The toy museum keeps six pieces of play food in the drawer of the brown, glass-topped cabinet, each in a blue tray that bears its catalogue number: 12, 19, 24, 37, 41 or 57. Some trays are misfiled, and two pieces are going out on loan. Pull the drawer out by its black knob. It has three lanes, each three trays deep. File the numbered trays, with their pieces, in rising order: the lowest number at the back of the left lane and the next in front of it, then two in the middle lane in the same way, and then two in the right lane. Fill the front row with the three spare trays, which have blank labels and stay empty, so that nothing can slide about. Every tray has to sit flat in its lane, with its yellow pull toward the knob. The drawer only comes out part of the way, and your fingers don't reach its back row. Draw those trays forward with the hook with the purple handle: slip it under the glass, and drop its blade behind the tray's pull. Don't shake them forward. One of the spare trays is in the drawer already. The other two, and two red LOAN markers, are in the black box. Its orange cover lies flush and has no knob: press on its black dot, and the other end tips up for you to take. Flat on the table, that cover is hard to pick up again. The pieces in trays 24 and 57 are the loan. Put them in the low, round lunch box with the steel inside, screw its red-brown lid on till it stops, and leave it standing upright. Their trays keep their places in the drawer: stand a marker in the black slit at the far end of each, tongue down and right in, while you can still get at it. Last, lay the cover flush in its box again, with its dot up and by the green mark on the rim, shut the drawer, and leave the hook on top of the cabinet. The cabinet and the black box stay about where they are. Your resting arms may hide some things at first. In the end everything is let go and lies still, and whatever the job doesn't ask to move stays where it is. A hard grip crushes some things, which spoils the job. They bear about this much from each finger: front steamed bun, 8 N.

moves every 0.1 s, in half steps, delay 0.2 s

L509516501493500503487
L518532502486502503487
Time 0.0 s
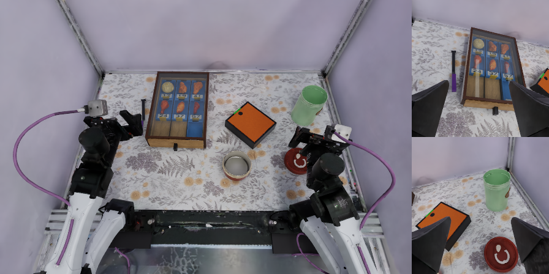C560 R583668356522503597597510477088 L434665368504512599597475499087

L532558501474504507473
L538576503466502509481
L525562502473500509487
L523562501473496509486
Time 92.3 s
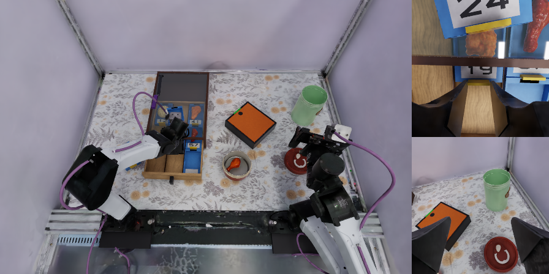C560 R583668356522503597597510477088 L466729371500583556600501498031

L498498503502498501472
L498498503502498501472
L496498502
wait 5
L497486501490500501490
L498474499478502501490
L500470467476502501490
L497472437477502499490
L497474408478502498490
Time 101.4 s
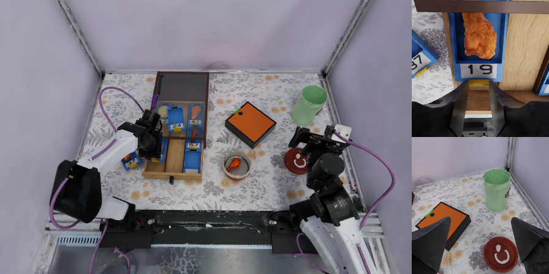C560 R583668356522503597597510477088 L447724358502596530600499497030

L495500497
L495500497
L495500497
L495500497
L495500497
L495500497
L497500498
L497500498
L497500498
L497500498
L497500498
L497500498
L497500498
L500508493503502502514
L504518490508504503500
L505524484506504502514
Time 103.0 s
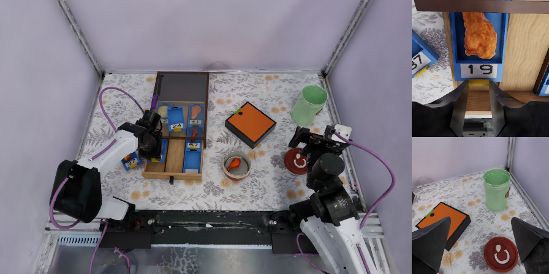C560 R583668356522503597597510477088 L446725358501596530600500498031

L514522490505506496500
L513516482504504493500
L515516469503504492500
L515520469502504494500
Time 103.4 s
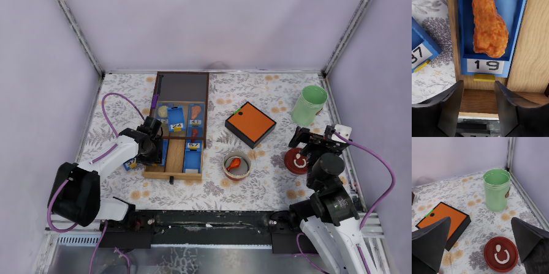C560 R583668356522503597597510477088 L444729354496596529600504500045

L514522478500504493500
L514516492500504493463
L514510500500504493463
L520504506501506491474
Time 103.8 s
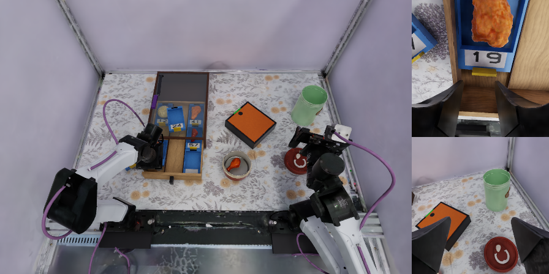C560 R583668356522503597597510477088 L444731349496595530600504500040

L525500506502506489500
L525500506500508488500
L525502506500508488500
L525500506500508488500
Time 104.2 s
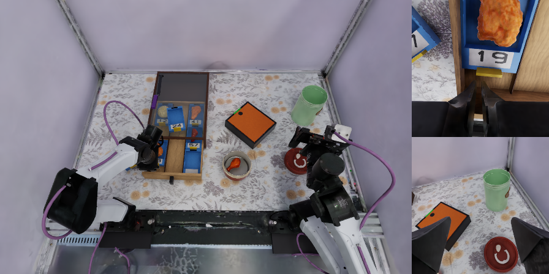C560 R583668356522503597597510477088 L443732349494595530600506501008

L523498517505506489500
L519494526511506490500
L514490537516506493500
L510488544519504496500
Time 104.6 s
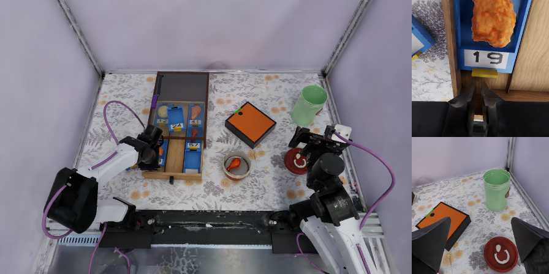C560 R583668356522503597597510477088 L444732349497595530600503501008

L507488561521504497500
L506488573524504499500
L504488569522502499500
L504484573523502501500
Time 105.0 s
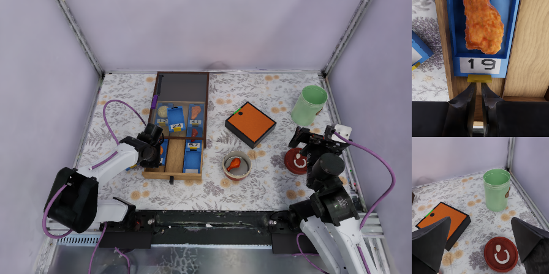C560 R583668356522503597597510477088 L446732353499594535600501499008

L504480576524502499500
L503478578524502499500
L503476578524500499500
L503474566522500499500
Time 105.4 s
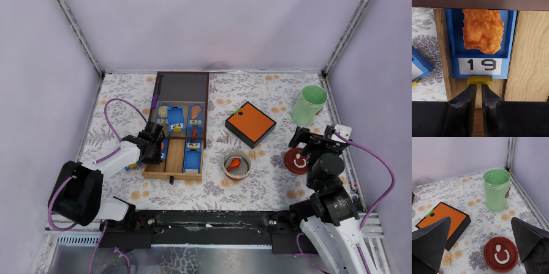C560 R583668356522503597597510477088 L446734359500592539600501498008

L503476559521500501500
L503476556519500500500
L501480555518500502500
L500480557518500502500
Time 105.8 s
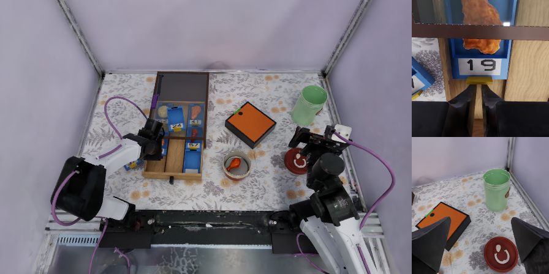C560 R583668356522503597597510477088 L447734363501590543600500498008

L500480557518500502500
L501480555517500499500
L500480549516500501500
L499480542514500500500
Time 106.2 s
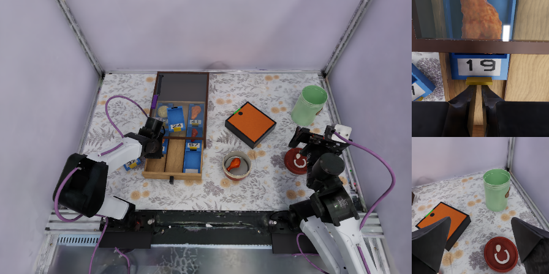C560 R583668356522503597597510477088 L447734366501589545600500498008

L500480538513500501500
L499480535512500500500
L499480532512500500500
L499480532512500500500
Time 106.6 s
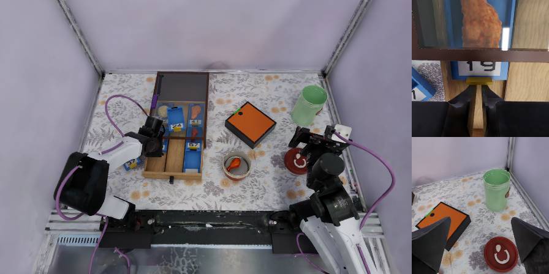C560 R583668356522503597597510477088 L447734367501589546600500498008

L500480531512500500500
L502484523509500501500
L501490513
L498498503
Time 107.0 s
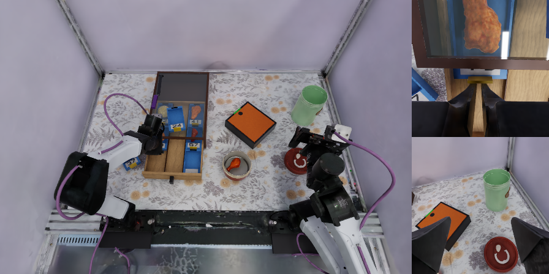C560 R583668356522503597597510477088 L447732370501587549600500498008

hold
hold
hold
L499502497
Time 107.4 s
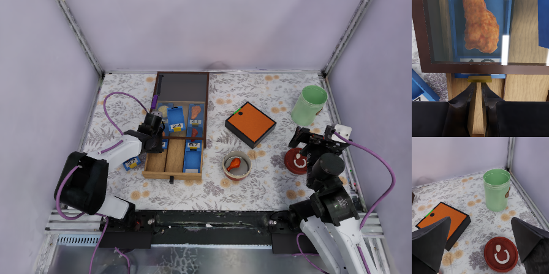C560 R583668356522503597597510477088 L447732372501586551600501498008

hold
hold
L499502497
L499502497
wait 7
R496512507498496506484 L500482493
R489524514494492513484 L499464487
R483536523493488519470 L506436480
R473548528490482524480 L514410478503504499500
R467552529488478523486 L517410477504506498500
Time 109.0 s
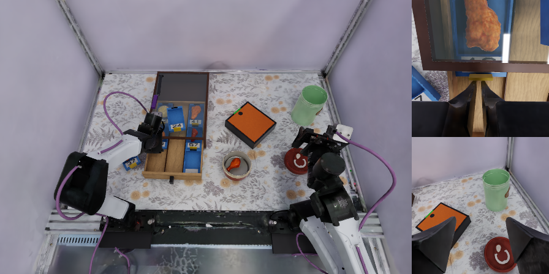C560 R583668356523503597597512477070 L446730371500587550600501498008

R465550530490476527482 L541432481504514498500
R462546530492474528483 L562458485503520499500
R458548533492474531488 L582470493504528500500
R462536526494478525500 L563480497506520499500
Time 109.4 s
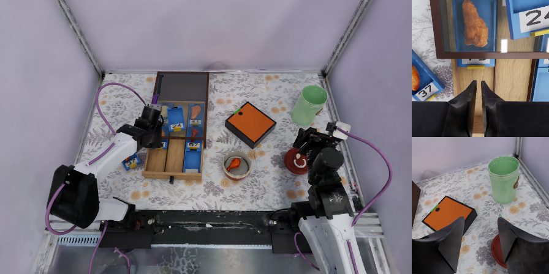C560 R582675360517511598596520481044 L450717371503584555600500494008

R462534526494478525490 L560486510507518497492
R464532527495478527490 L565488520509520496492
R465540530494478529493 L586482533514526497500
R471534524494482525500 L580480531515524495500
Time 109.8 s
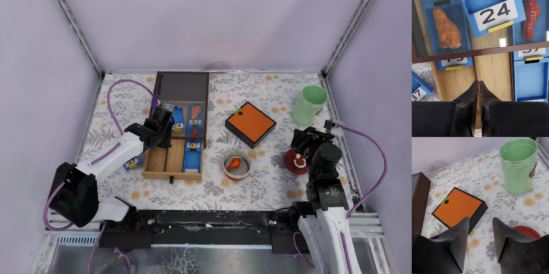C560 R579681363508518598595529487032 L460715371509583555599501483001

R466532524496478526500 L580478538516522493500
R466526524497478527500 L578482545517522492500
R466534528496478528500 L593484551517526492500
R472530522495482523500 L578486542515524491500
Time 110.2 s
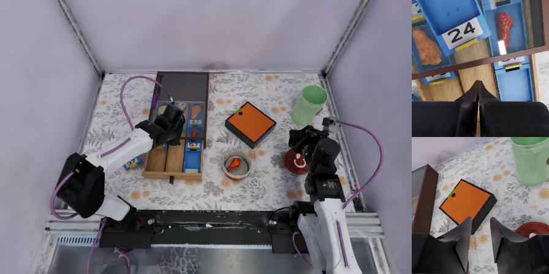C560 R576688367499524597592539491028 L470715375515581557596501473000

R467528522497480524500 L583482541515526491500
R469522523497480527500 L588480541515528488500
R467530526496478528500 L605480547516530486500
R473526521497482524500 L590482538513528487500
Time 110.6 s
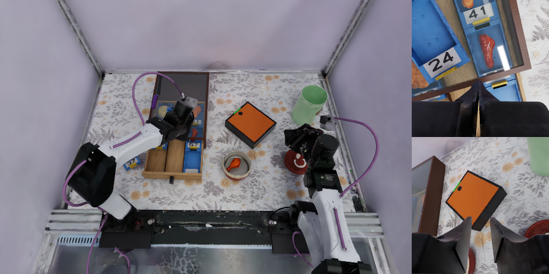C560 R573694370490529595587548495028 L479715381520578560594502465000

R469524519497480524500 L589484535513528487500
R468522520498480525500 L593482537515530488500
R468522525497480527500 L605482543516532486500
R472520518498482522500 L591484532512528489500
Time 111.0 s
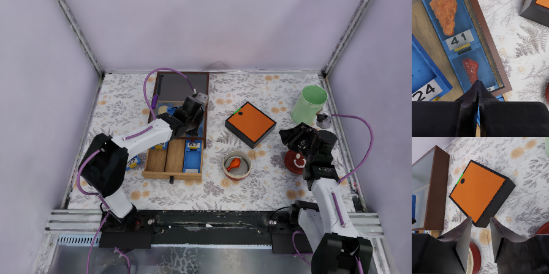C560 R571701374480534592581558497028 L489715388528574561590502457000

R472522518498482522500 L590486533512528489500
R472520518497482524500 L591486536512528489500
R469522523497480527500 L604486544514530485500
R473518516496482521500 L590488530510528488500
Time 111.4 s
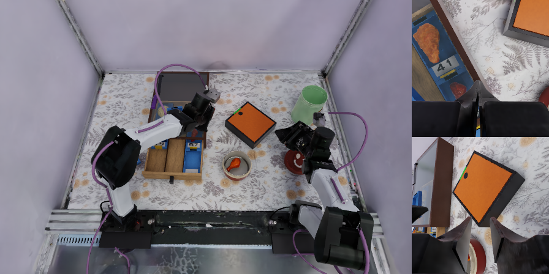C560 R568706377470536588575566498028 L499716394535571561586502448000

R476506516500484519500 L589492528510528488500
R478496517504484517500 L592492530510528488500
R478500519503484518500 L605492540511528486500
R484496518502488515500 L589494528510526488500
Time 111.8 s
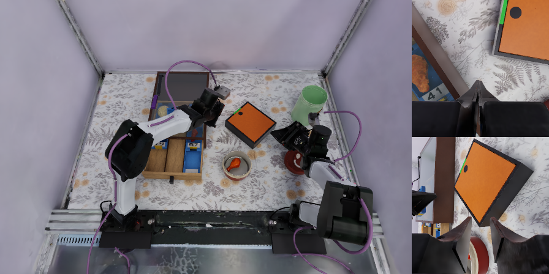C560 R565713380462539584568573498028 L509718401542568560581502441000

R488482516507490511500 L584496524509524486500
R490466515512492507500 L577492520507524488500
R493466515512494503500 L579488524509524486500
R495472511510496504500 L575488519507522488500
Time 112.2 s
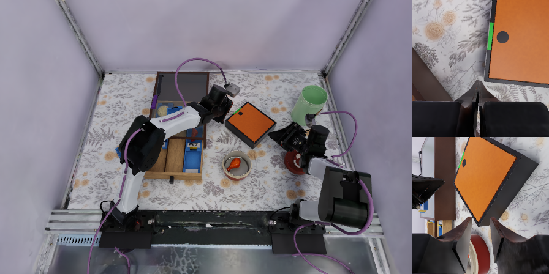C560 R564717380456539581564577497028 L519720407548566558576502436000

R496476510508496503500 L565490510506520490500
R496480507506496502500 L554488501505518492500
R497486505 L549488498505518492500
R499494502 L545488496505516492500
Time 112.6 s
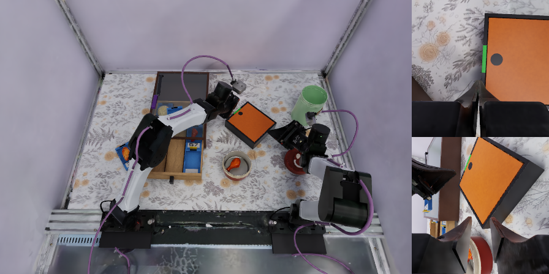C560 R563714381455536582563578501028 L526721412552563558573501432000

L546488498504516490500
L546488498504516490500
L548488499504516490500
L546488498504516493500
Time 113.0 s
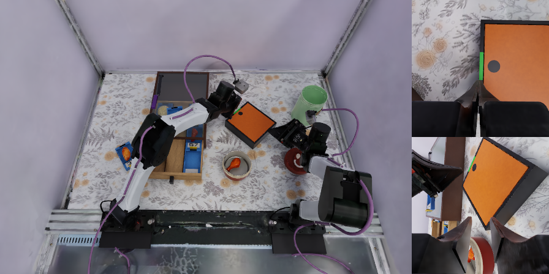C560 R563713382453535581562578503028 L529722413554562557572501430000

L541488495504514493500
L532488490502514494500
L528488485502512494500
L527488487502512494500
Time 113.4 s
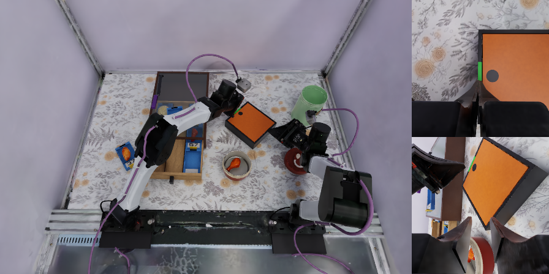C560 R563713382453535581562578503028 L531722415556561557570502429000

L526488485502512494500
L526488485502512494500
L525488487502510494500
L519488493502508497500
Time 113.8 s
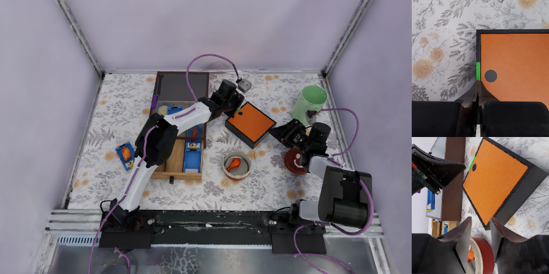C560 R563713382453535581562578503028 L532722415557561556569501428000

L513490499
L505492503
L500498504
L496504502
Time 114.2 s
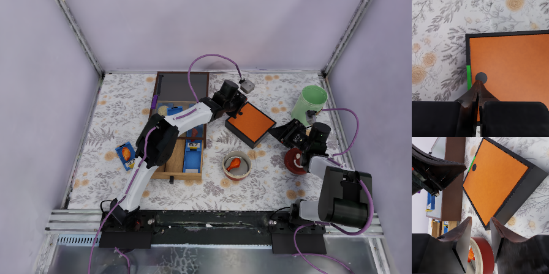C560 R563713382453535581562578503028 L535721413560559553566500425000

L496504502
L496504502
L496504502
L496504502
L496502502
hold
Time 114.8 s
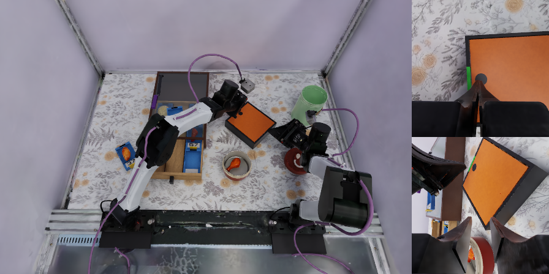C560 R563713382453535581562578502028 L535721413561559553566500425000

hold
R500504500496504510500 L502512501
R500508500493506519500 L505524503
R502512501487510532500 L505530503
R498520499484512540500 L504532505
R494528494480510547500 L502524504
